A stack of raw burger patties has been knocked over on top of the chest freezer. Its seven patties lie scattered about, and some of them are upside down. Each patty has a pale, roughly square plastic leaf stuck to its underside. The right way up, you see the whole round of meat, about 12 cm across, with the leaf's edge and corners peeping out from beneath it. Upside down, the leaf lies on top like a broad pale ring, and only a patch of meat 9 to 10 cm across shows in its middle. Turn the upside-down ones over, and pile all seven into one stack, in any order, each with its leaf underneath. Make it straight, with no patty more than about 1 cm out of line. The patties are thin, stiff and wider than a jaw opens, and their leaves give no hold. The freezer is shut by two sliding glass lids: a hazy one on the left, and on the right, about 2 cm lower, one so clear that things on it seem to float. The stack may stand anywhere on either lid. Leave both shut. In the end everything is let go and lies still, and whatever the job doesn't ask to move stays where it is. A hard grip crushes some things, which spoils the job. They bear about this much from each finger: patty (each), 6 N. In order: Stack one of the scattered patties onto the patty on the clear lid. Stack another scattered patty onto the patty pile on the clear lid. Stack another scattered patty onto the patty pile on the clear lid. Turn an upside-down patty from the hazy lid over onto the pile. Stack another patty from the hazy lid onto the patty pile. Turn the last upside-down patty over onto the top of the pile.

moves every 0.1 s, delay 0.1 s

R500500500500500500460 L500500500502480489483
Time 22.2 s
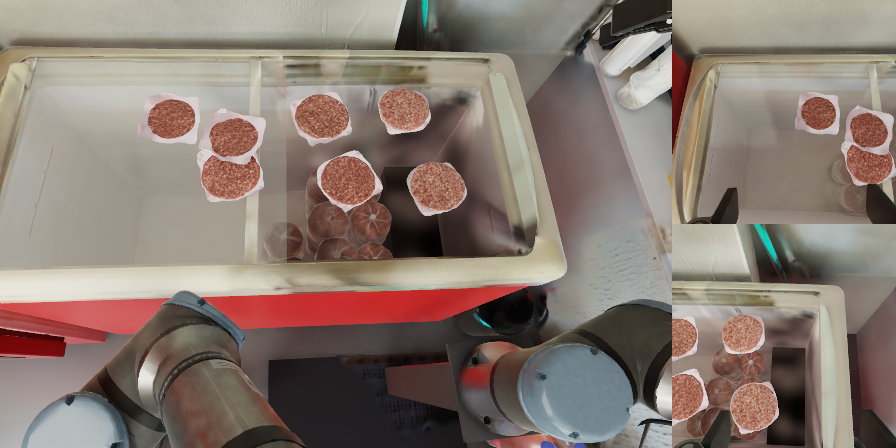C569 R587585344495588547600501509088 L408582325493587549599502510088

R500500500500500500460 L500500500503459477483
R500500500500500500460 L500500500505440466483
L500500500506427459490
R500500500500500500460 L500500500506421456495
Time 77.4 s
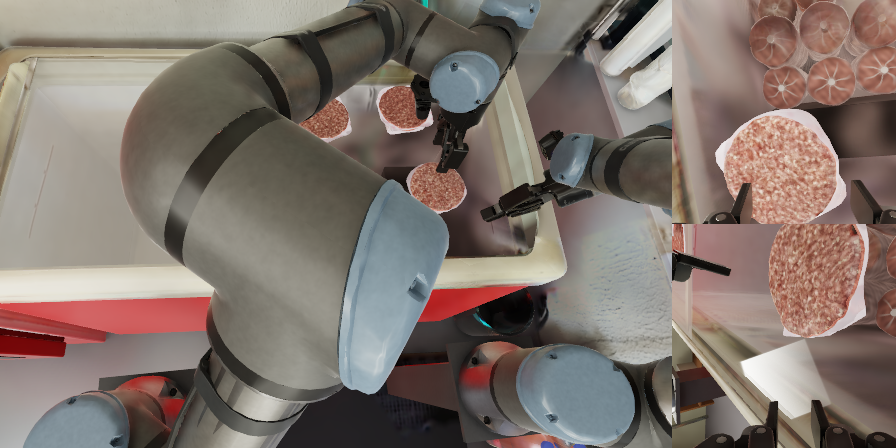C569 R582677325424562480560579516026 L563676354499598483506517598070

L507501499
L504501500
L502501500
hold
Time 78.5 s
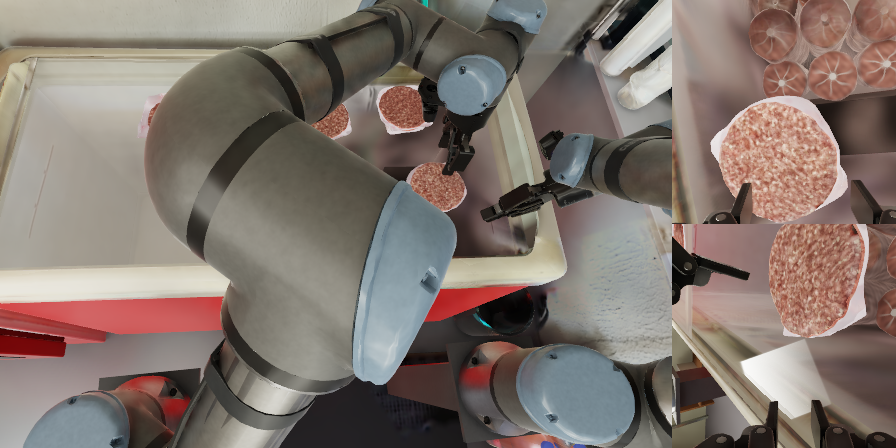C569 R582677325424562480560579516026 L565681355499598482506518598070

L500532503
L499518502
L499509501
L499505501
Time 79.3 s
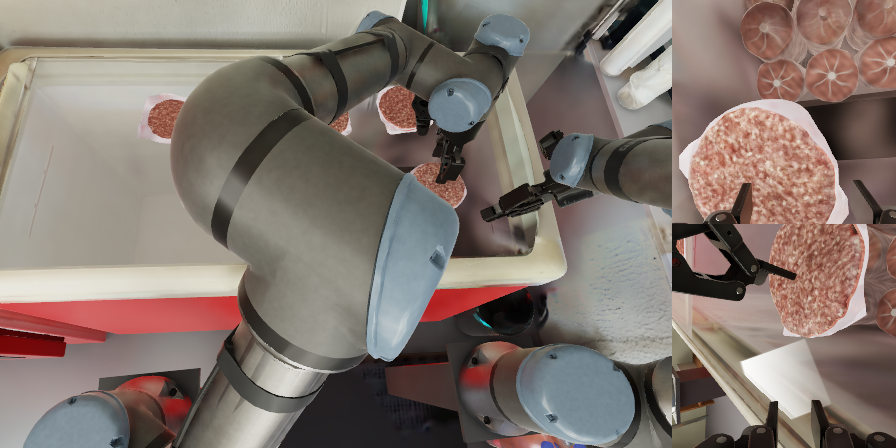C569 R582677325424562480560579516026 L565689355499598482506518598070

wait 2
L500501499
L500502499
L500503498
L500503497
L500504496
L500504495
L500504494
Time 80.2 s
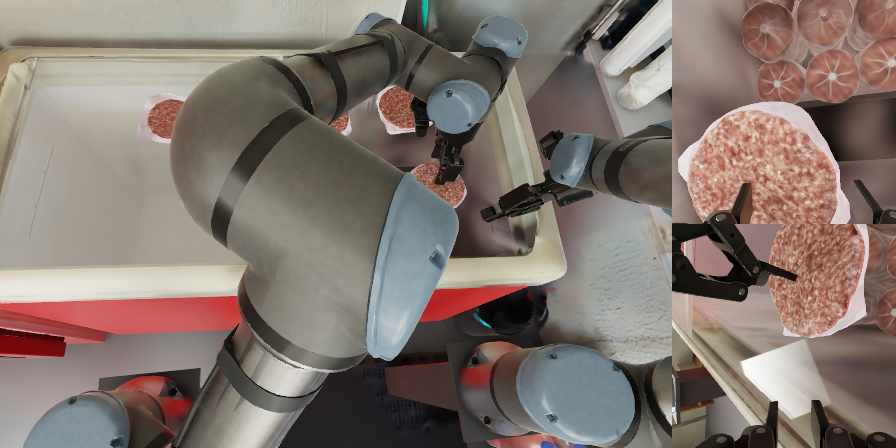C569 R582677325424562480560579516026 L565690355499598482506518598070

L501503494
L501502493
L501500494
L501499493
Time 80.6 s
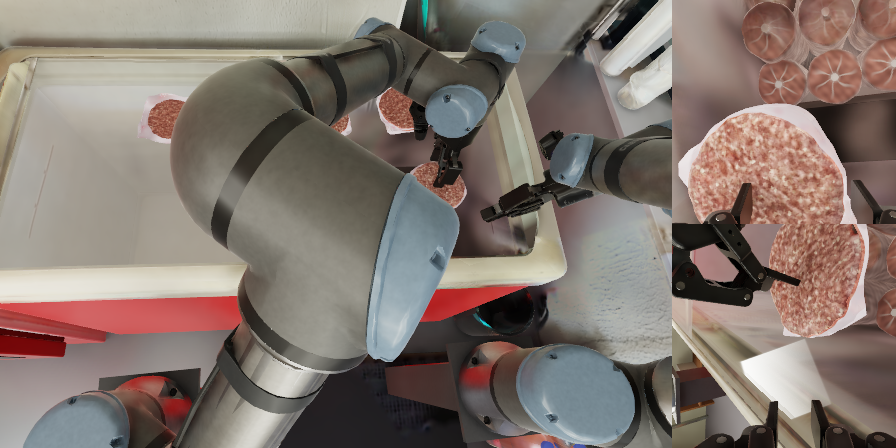C569 R582677325424562480560579516026 L564691354499598482506518598071

L501499493
L501499492
L501499492
L501499491
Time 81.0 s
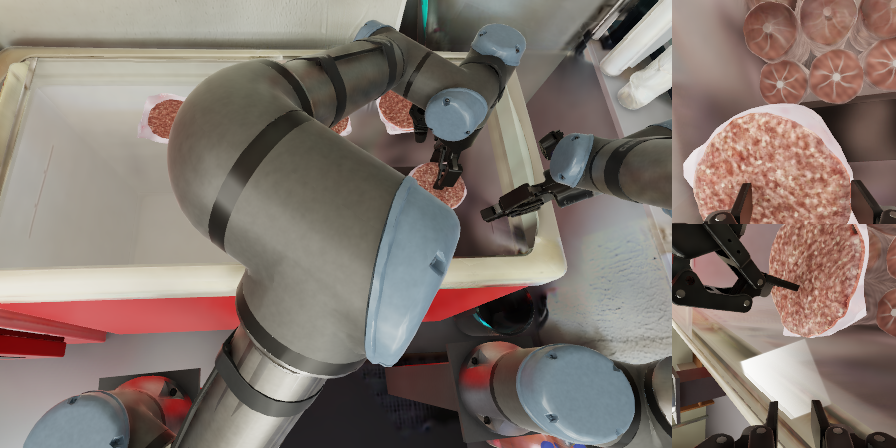C569 R582677325424562480560579516026 L564691352499598482506518598071

L501499490
L501499489
L501499487
L501499486
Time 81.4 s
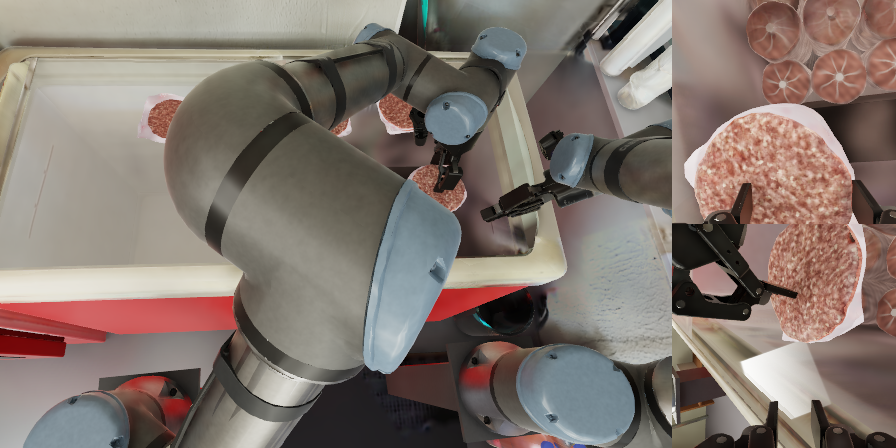C569 R582677325424562480560579516026 L564691350499598482506518598071

L500499484
L500499483
L500500500
hold
